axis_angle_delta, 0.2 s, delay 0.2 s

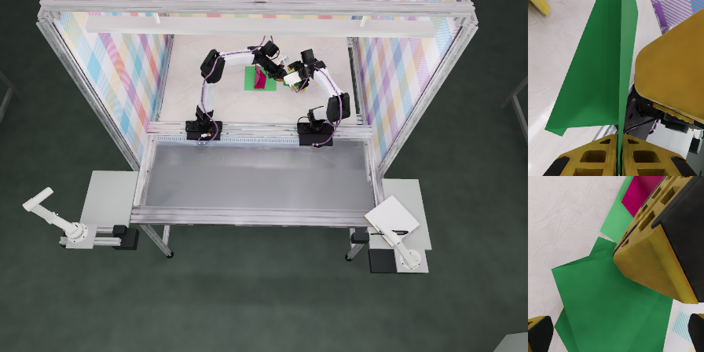R 211 -179 185, 43 44 -79, 65 45 61, 89. L 198 -135 181, -20 -74 -65, -46 -51 73, 2. Camera -1155 -36 1700, 45 0 -89, 2 -100 0

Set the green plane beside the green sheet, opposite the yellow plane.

right position: -2.3 -4.8 3.4; rotation: 0.40 0.58 -0.71 9.9; gripper: 8.9
left position: 0.1 1.2 0.2; rotation: -0.95 0.02 0.31 2.7; gripper: 0.0
